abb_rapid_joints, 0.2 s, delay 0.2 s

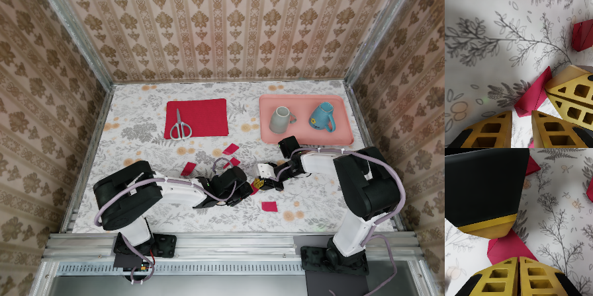R joints 22 107 49 -20 -49 -75, 236 -60 15, -20 74 -64, 97 26 0, 0. L joints -61 97 38 9 1 -87, 203 -23 17, 32 -56 -77, 38 -67 64, 14. Camera -93 20 851, 49 6 -87, 8 -100 -2
T_ROB_R: MoveAbsJ [22.4,107.2,49.4,-20.5,-49.3,-75.3], vmax, fine, tool0;
T_ROB_R: g_MoveTo 0.0;
T_ROB_L: MoveAbsJ [-60.5,97.1,38.4,8.9,1.2,-86.8], vmax, fine, tool0;
T_ROB_L: g_MoveTo 14.3;

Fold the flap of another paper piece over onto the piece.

T_ROB_L: MoveAbsJ [-59.6,100.5,40.8,11.4,1.6,-86.8], vmax, fine, tool0;
T_ROB_L: g_MoveTo 14.9;
